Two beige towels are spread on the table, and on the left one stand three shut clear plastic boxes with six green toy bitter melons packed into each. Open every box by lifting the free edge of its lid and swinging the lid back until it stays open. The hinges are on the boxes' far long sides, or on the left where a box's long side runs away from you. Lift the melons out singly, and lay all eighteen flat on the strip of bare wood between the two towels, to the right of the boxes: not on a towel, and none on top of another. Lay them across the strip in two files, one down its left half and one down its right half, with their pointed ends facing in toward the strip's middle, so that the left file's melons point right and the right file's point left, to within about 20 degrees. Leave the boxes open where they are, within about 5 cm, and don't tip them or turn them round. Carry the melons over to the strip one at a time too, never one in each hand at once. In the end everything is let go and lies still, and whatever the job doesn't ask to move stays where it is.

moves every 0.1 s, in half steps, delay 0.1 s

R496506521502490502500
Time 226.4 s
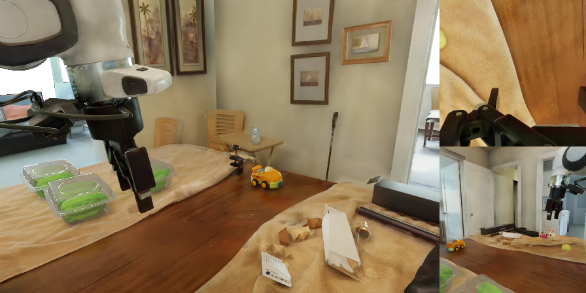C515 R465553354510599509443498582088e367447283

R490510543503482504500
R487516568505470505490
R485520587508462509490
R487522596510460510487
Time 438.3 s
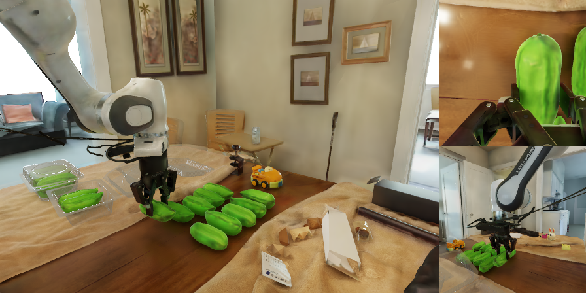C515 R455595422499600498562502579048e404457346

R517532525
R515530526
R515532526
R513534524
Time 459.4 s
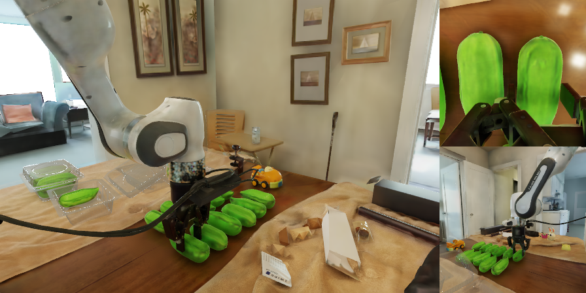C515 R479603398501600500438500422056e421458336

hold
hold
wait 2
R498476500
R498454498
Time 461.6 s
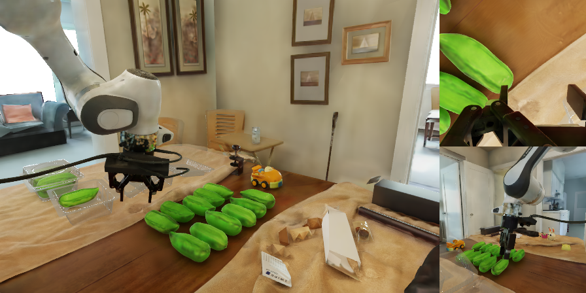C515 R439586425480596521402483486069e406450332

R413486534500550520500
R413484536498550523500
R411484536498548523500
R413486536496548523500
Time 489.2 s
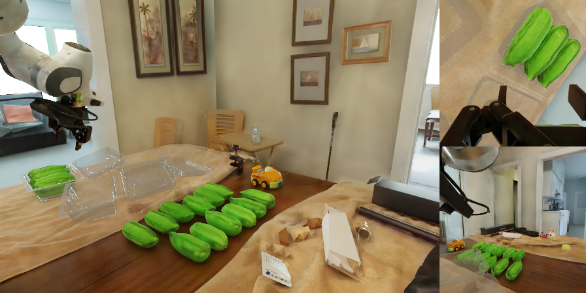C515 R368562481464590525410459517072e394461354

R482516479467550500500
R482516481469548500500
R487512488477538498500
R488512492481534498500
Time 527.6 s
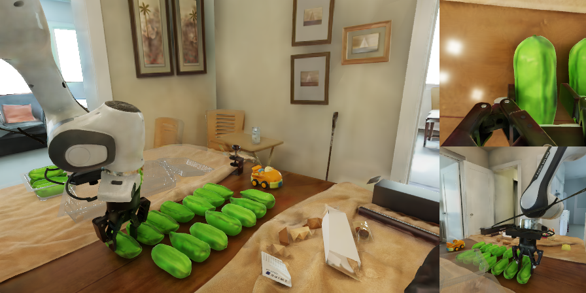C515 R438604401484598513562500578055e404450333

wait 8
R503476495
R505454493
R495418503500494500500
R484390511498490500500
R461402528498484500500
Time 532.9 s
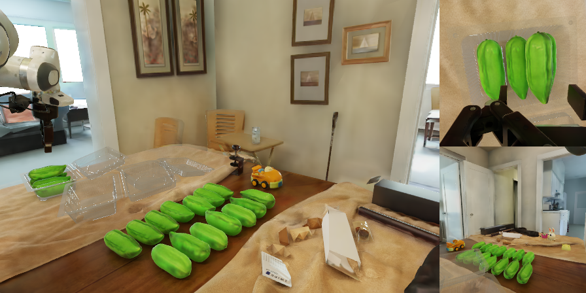C515 R342568494480598506443484580071e380484373

R493530524496494493500
R492530522496494493500
R492532520496494493500
R492534520498494490500
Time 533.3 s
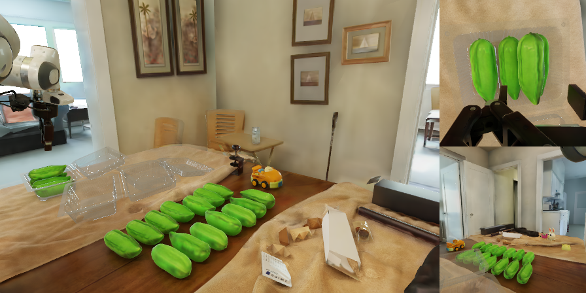C515 R340567496480598505441483579071e379489375

R495534517498494490500
R498536511496496491500
R504536507496498491500
R507536505496500491500
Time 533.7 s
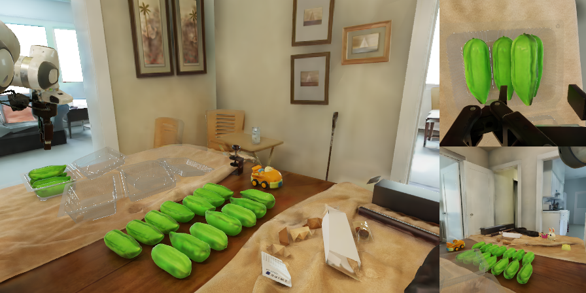C515 R338567498480598505439483577071e377493377

R509536502496500491500
R508536498496500491500
R504530501496500493500
R502518502
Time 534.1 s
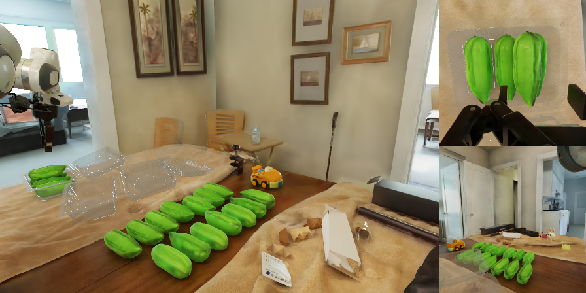C515 R338570498482598504438485577071e377496378

R503506504
R503498504
R504494501
R504494499
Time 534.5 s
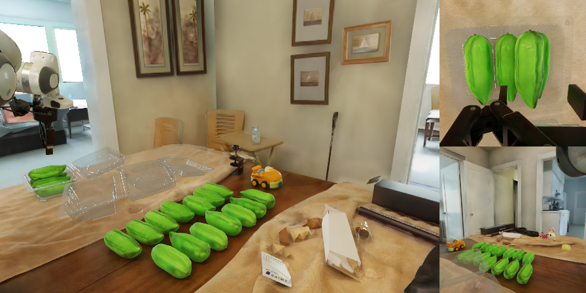C515 R338572499483598503437487577071e376499379

hold
hold
R499500496
R499500496
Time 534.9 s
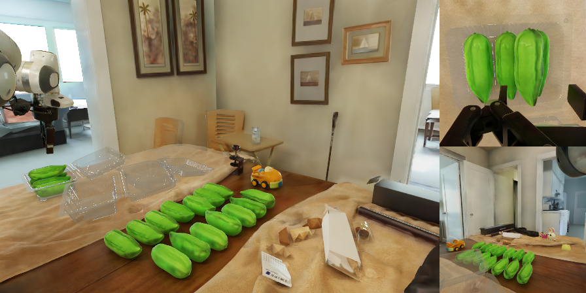C515 R339571499483599504438487577071e376499379

hold
hold
hold
hold
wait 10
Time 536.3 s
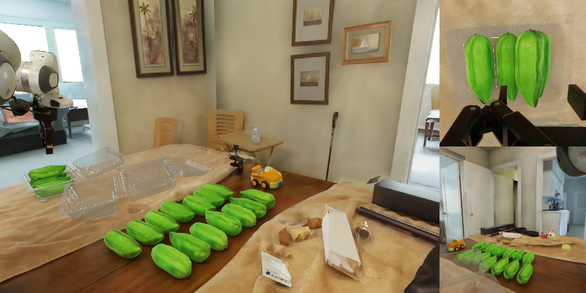C515 R339571499484599503438487577071e376499379

hold
hold
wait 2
R497522505
R491542506
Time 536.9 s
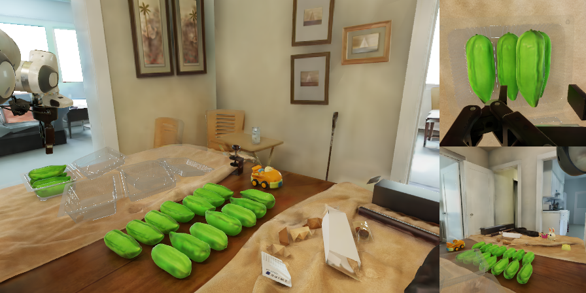C515 R339571498484599503438488577071e376498379

R487562509
R485578515
R481584518
R479582518
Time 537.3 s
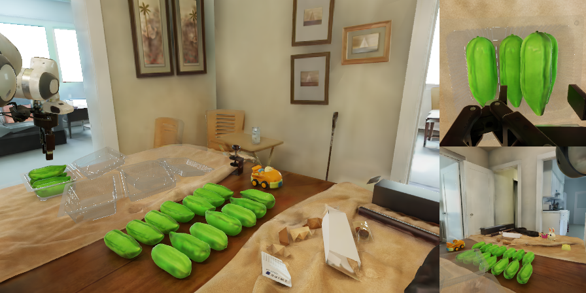C515 R338578498484599502438489578071e376500379

R480572520
R482560520
R484556522506502501500e487548509
R482556524506502501500
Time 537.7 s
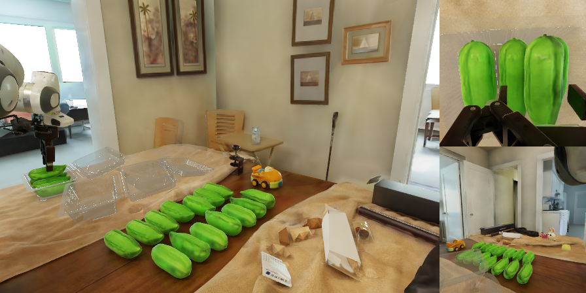C515 R337588497484599501438489578071e375505380

R486544521506502501500
R486530521
R488516521
R490508520
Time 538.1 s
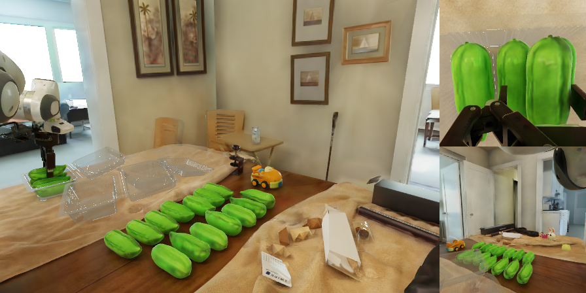C515 R336594498484599502438489578071e374507381

R492504520504500501460
R492506520504500501460
R491506518504500501460
R495502515504500501460
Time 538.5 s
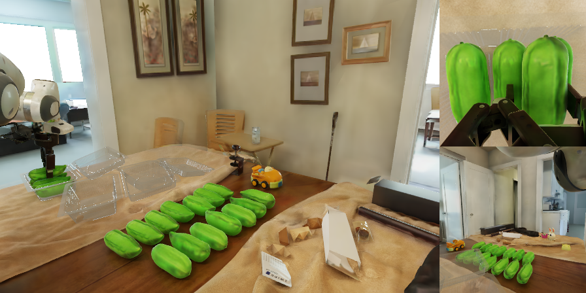C515 R335595499484599502438488578053e374508381

R498498513502502500460
R502498508502502500460
R501498506500500500460
R502498502500500500460
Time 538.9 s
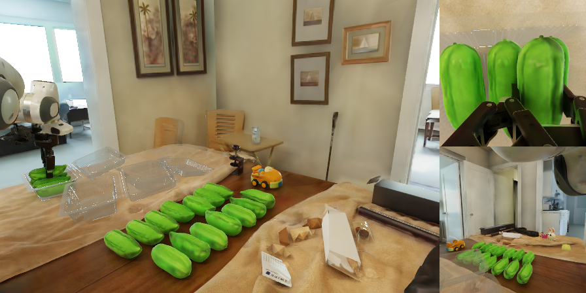C515 R334595500484599504438487578047e373511381

Re502500500
hold
R502498498
R502498498
R504484497
R505470495
R507452493
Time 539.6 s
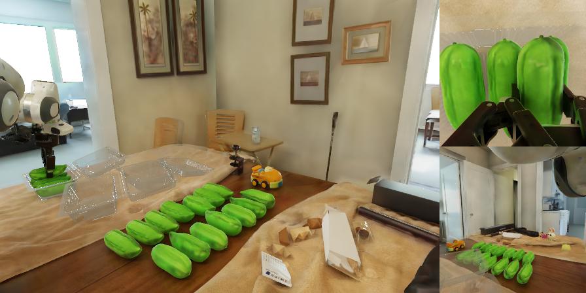C515 R334595501483599504439486578047e373511381

R508436490
R511410484
R512390477
R509412476
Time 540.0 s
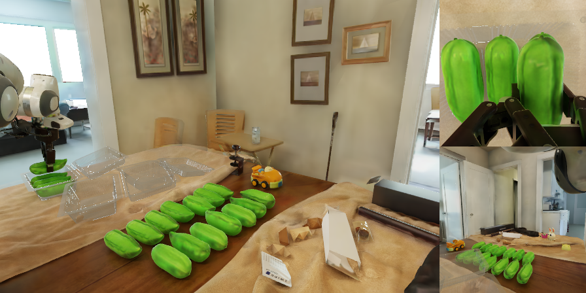C515 R335588502483598505439485578047e373509381

R507440472
R503472473
R501490473
R501496475
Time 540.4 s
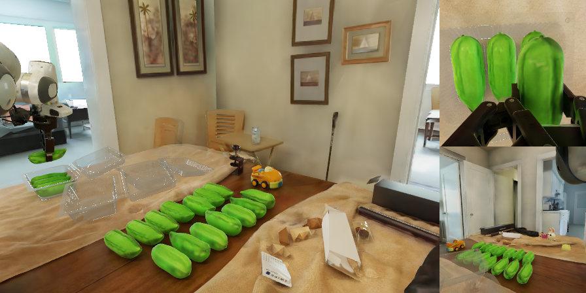C515 R336579501484599506438485577047e374504380

R502492477
R500492480
R498498480
R496510480
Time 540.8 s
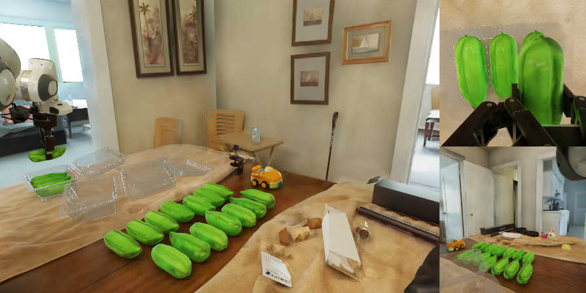C515 R337576501484599506439486578047e375501379

R495520485
R496522493
R498516500
R499506506
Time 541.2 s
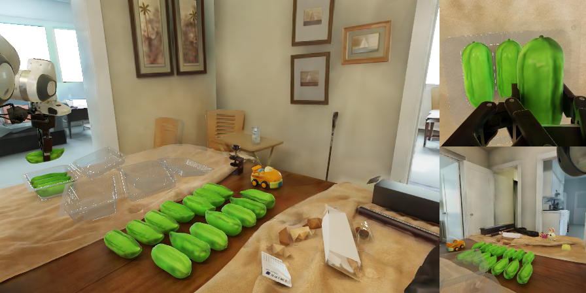C515 R336578498484599503438487578047e375499379

R500500508
R500498508
R499498506
R499498506
R499498506
R499498504
R499500504
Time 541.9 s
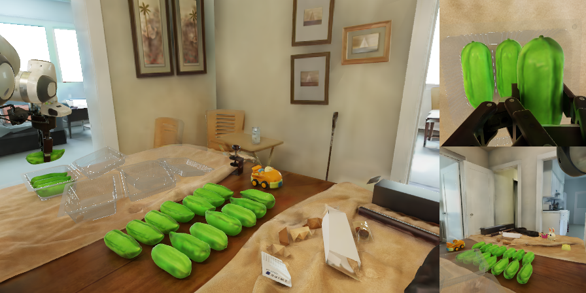C515 R336578498484599504439487578047e375499379

hold
R498504502
R498504502
R498504500
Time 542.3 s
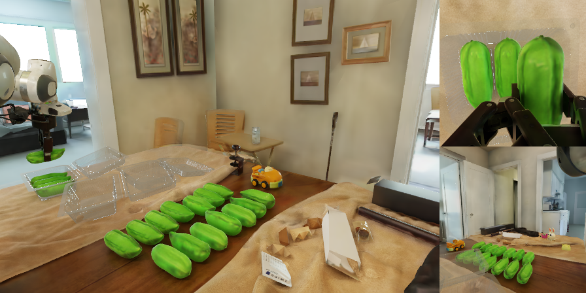C515 R336578498484599504439487578047e375499379

R498504500
hold
hold
hold
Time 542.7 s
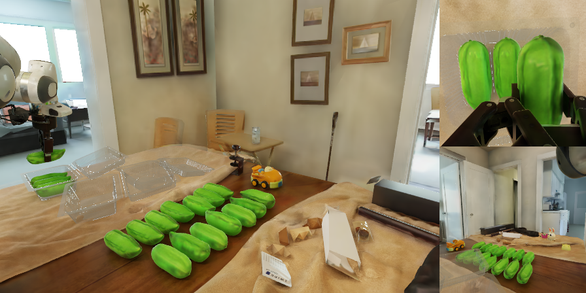C515 R336579499483598504439486578047e375500379

hold
hold
hold
hold
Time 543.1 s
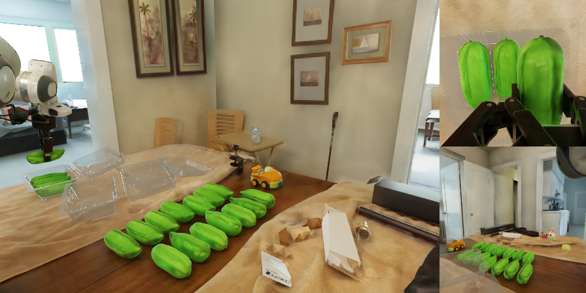C515 R336578499483599504439487578047e375500379

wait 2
R517500482502494498490
R534498467502486498490
R554496444503478495490
R571492427503472495490
R578486411503468493490
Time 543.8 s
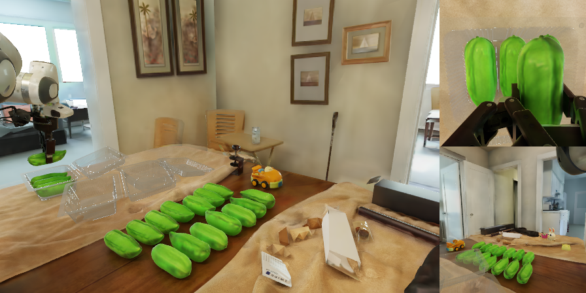C515 R339580497484599503435487575047e377496378

R580484400503466493490
R581484392503466493490
R578486391505466493490
R578488391505466493490
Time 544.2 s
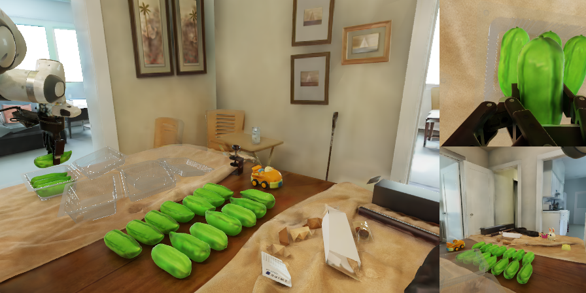C515 R350579488485599502425487564047e383483372

R578490391504466491490
R579490393506466491490
R577492395506464491490
R577492395507464493490
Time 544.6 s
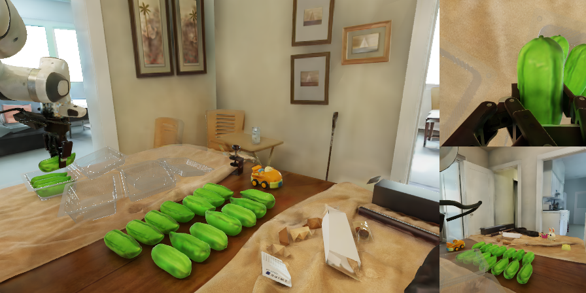C515 R360578477487599500416489553047e389472365

R577492397507464493490
R578492399507466493490
R578494399507466493490
R576494401507466493490
